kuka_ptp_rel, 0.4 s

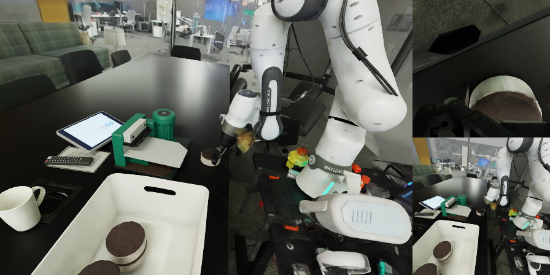R joints -13 33 -22 -155 -38 202 34, 347 -184 26, 15 -7 -99, 47 89 1, 89. Camera 429 561 583, -1 -86 -52, -99 -6 13

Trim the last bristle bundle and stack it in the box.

PTP_REL {A1 -1.54, A2 0.30, A3 1.25, A4 1.76, A5 -0.64, A6 -1.25, A7 0.30}
